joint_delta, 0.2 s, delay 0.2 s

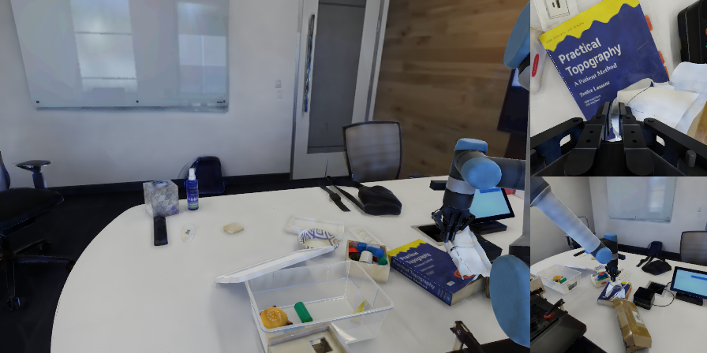R joints -215 -58 110 -142 -90 -22, 542 -212 161, 0 0 -100, -21 -98 0, 9. Camera -142 603 661, 90 -28 -34, -29 -96 4

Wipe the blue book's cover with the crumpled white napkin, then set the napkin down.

R504479506512499504491
